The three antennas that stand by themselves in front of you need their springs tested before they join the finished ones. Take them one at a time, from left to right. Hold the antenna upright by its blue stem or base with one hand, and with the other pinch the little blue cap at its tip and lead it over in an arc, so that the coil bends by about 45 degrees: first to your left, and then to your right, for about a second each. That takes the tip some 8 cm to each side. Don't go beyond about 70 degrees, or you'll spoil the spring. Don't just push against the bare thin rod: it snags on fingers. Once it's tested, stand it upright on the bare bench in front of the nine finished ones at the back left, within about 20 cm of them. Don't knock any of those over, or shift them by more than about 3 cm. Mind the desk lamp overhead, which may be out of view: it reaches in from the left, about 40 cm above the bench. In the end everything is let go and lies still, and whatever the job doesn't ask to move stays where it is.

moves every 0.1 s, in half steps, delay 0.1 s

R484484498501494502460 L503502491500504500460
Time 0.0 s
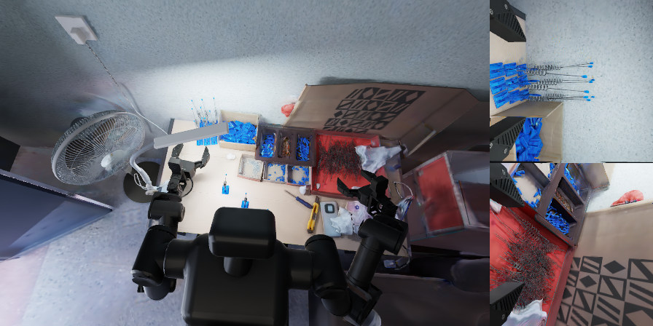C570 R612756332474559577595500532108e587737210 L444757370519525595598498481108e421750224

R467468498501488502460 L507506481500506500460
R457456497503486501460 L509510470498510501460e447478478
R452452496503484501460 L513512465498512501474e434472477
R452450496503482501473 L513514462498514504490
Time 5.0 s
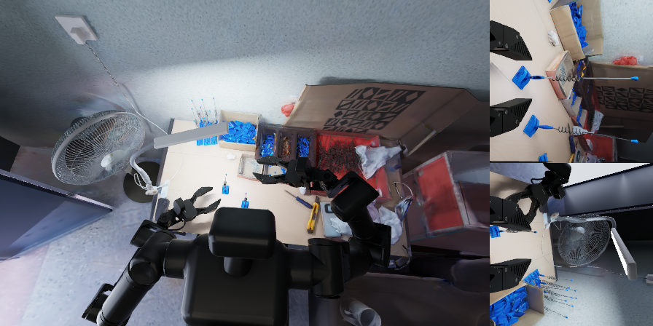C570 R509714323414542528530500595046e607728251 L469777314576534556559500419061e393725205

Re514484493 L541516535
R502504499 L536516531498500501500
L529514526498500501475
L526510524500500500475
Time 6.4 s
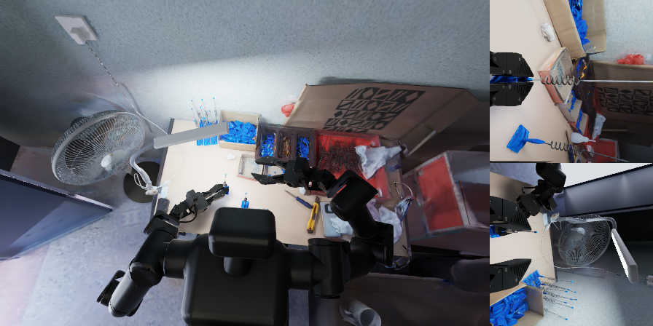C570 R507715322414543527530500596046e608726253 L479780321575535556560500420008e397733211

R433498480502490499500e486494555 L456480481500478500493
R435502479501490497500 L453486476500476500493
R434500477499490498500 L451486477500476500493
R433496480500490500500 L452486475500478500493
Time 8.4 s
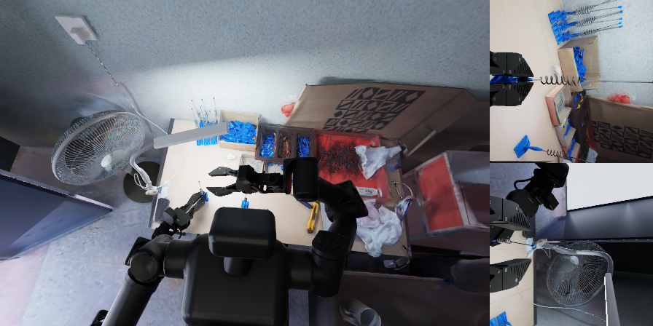C570 R466716310411545510511500599046e590724285 L455769311555535576581500441008e401712188

R494500499
hold
hold
hold
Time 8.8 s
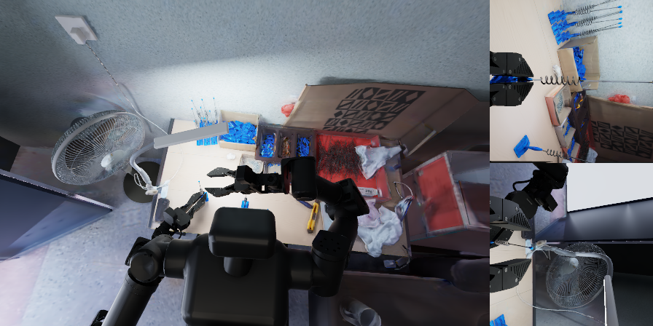C570 R465716309411545509510500599046e590722287 L455769311555535576581500441008e401712188

hold
R483510504496498501500
R470520508490498499500
R460528508488498501500
R455528508490498499500
R461526502493498500481
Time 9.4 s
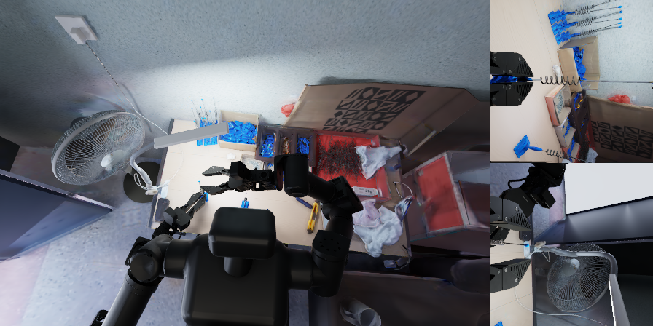C570 R459720311411546506509506599046e585724288 L455769311555535576581500441008e401712188

R466518503497500499481
R480510499500500500460
R492504498500500500468
R499500498500500500481
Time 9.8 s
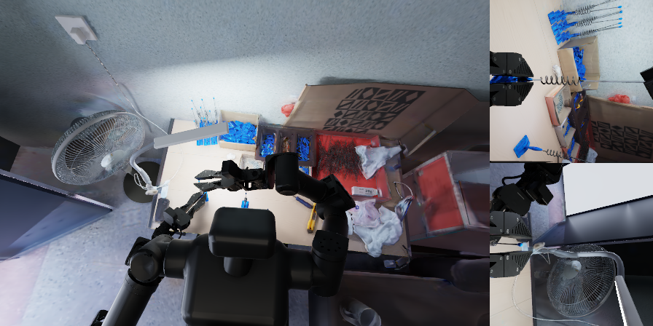C570 R454724312411546505509508599012e580726289 L455769311555535576581500441008e401712188

hold
hold
hold
R478500500
R458500502
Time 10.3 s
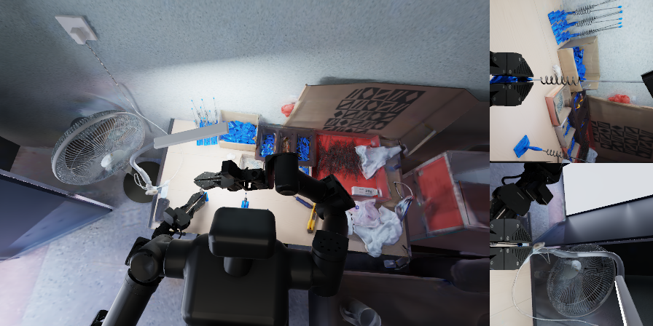C570 R453724312411546505510508599005e579726290 L455769311555535576581500441008e401712188

R439506502
R433512504
R458510502
R466514499
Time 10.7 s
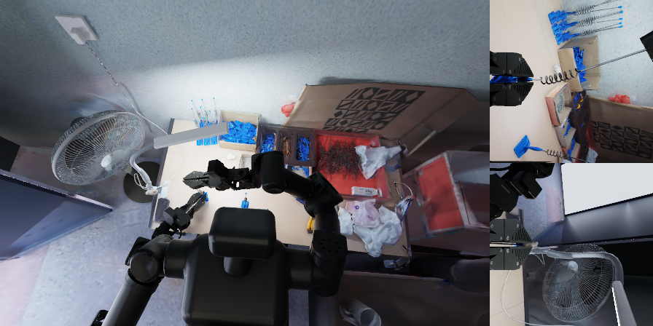C570 R442725313411546505509508599005e570727293 L455769311555535576581500441008e401712188

R462518504e483494511
R461518500e483492511
R477514501
R481514501
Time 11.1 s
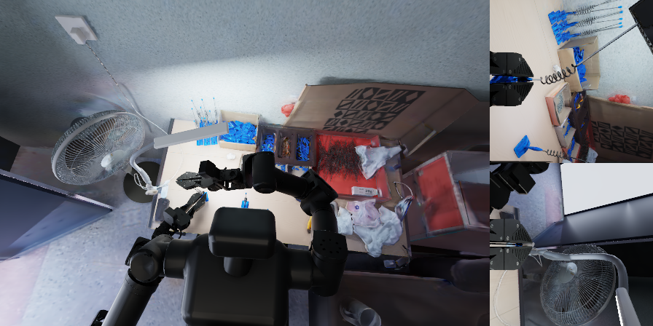C570 R435728313411546505509508599005e566726294 L455769311555535576581500441008e401712188

R482514502
R483514500
R487512499e504488509
R490512499e508486512
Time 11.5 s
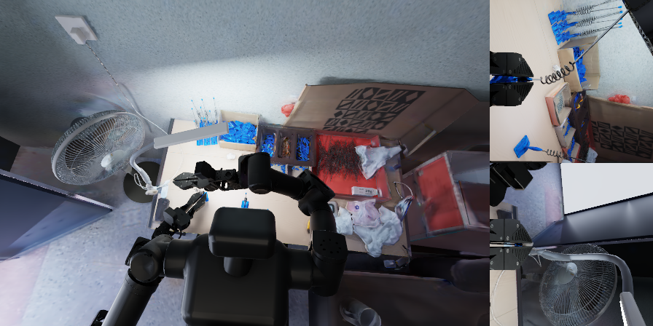C570 R432730313411545505510508599005e564726295 L455769311555535576581500441008e401712188

R492512503
R492512503
R491512501
R493512500
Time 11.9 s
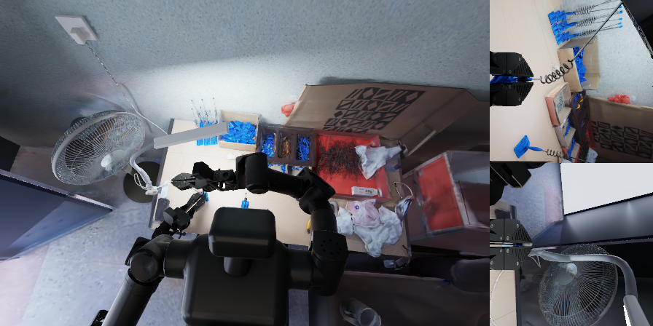C570 R430731313411545505509508599005e564725296 L455769311555535576581500441008e401712188

R496508501e504490507
R498506501e507490507
R501504502
R501504502
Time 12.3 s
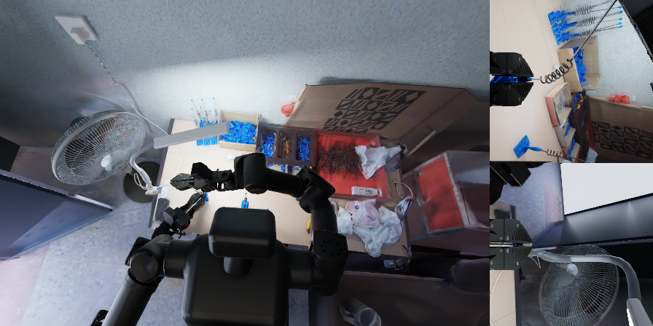C570 R429732313411546505509508599005e564724297 L455769311555535576581500441008e401712188

R502502503
R502502503
R501502502
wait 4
R502504503
R502504503
R502504503
R502504503
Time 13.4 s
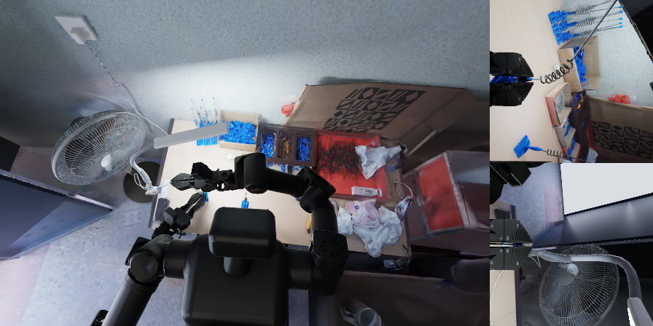C570 R429732313411545505509508599005e565724297 L455769311555535576581500441008e401712188

R517492500
R532480500
R549470501
R559466499e553480500
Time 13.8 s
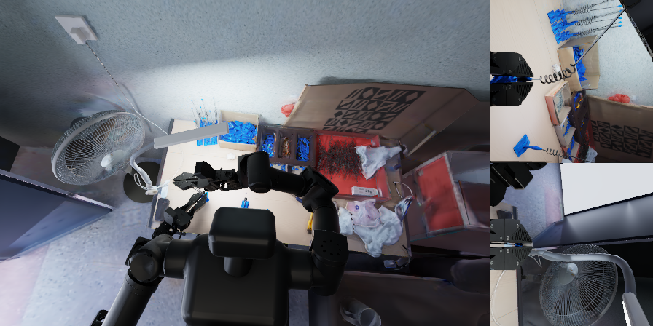C570 R433729313411546505509508599005e568723297 L456769311556535576581500441008e401712188

R568472498e562482492
R571480498
R573490497
R573496494
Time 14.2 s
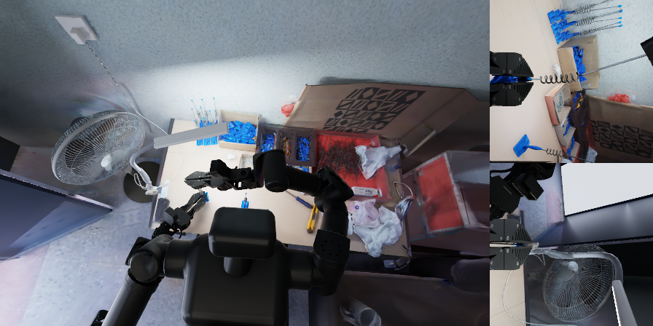C570 R446724313411545505509508599005e580720295 L455769311555535576581500441008e401712188

R572506493
R572512493
R569522492e566504441
R564528491e560504438
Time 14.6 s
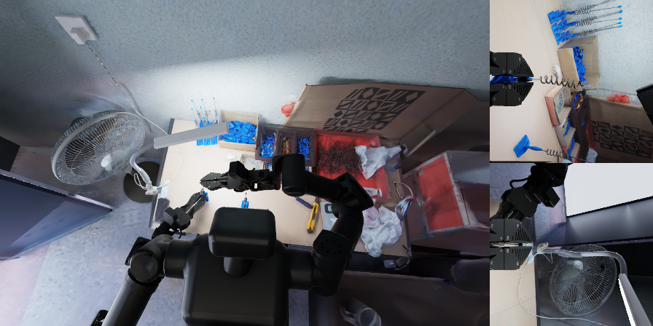C570 R461725312411546505509508599005e594718288 L455769311555535576581500441008e401712188

R540520492
R532520493
R529522493
R532524493
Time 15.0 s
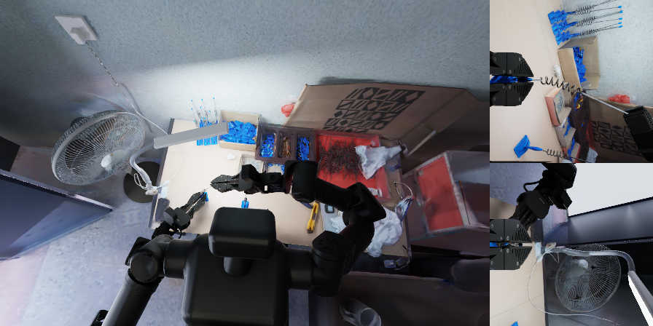C570 R469729311411545505509507599005e602718279 L455769311555535576581500441008e401712188

R526522492
R516516494
R511512495
R511512495
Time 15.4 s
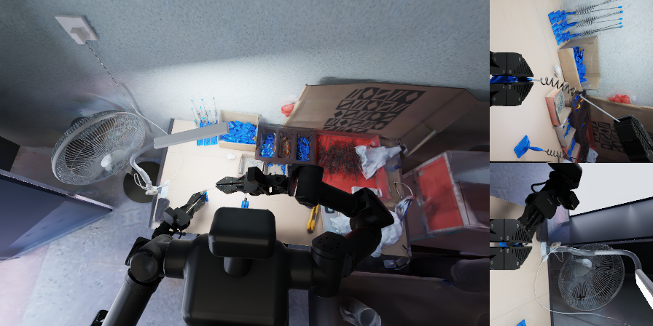C570 R473732310411545505510507599005e607717274 L455769311555535576581500441008e401712188

R511514495
R508514494
R508514494
R510514493
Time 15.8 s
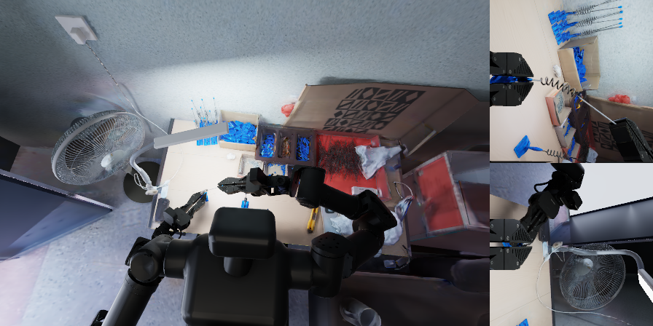C570 R475734310411545505510507599005e609716272 L455769311555535576581500441008e401712188

R510514493
R507510493
R503506493
R501504494
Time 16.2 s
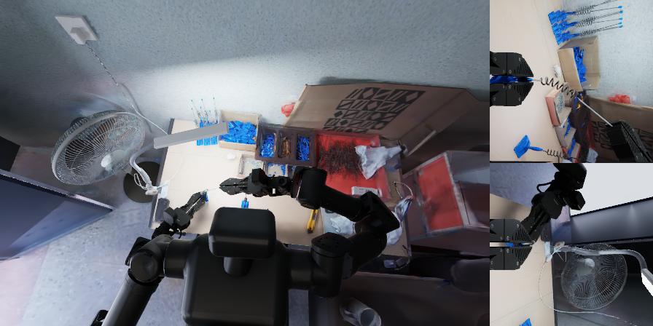C570 R476735310411545505510507599005e610715270 L455769311555535576581500441008e401712188

R501504494
R501504494
R501504494
R501504497
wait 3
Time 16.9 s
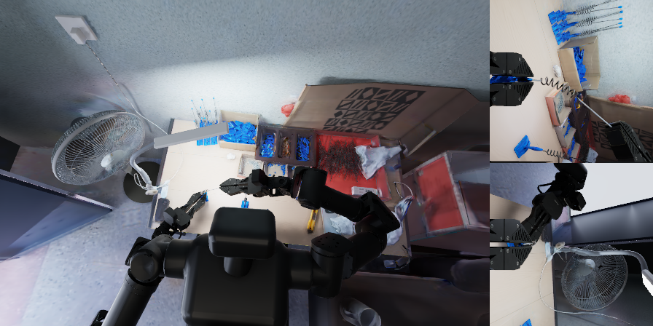C570 R476735309411546505509507599005e610715270 L455769311555535576581500441008e401712188

R499502496498500501497
R498500494
R499500496
hold
R479478502
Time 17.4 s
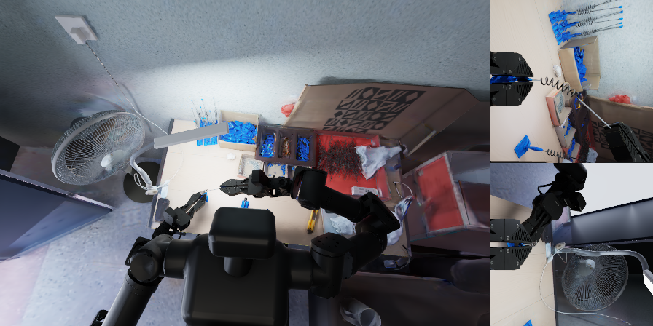C570 R477736309411545505510508599005e610716270 L455769311555535576581500441008e401712188

R460460505
R443446509
R437442514
R431450515
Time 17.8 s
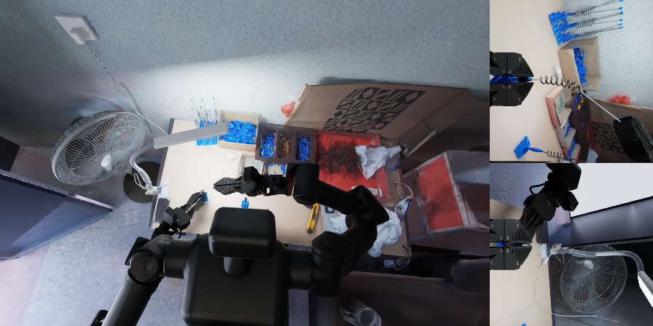C570 R469731309412547504510509599005e602718278 L455769311555535576581500442008e401712188

R428460512
R435472507
R443482505e431518534
R466490503498500501520e456514517
